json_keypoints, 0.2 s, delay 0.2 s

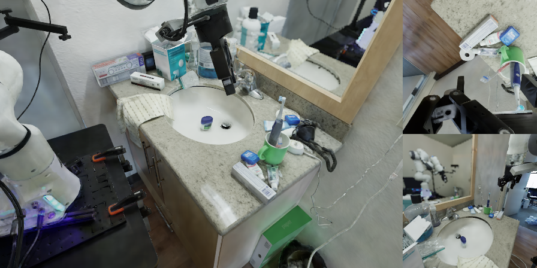R 479 -146 294, 16 -42 -89, 61 76 -24, 71. Camera 177 -518 597, 37 62 -70, 87 -50 1
{"arm": {"points": [459.0, -95.3, 401.5, 451.1, -180.1, 305.5, 506.3, -111.1, 283.3]}}

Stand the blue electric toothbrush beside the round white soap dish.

{"arm": {"points": [542.0, -64.8, 334.8, 528.9, -150.9, 242.6, 600.9, -113.2, 233.5]}}
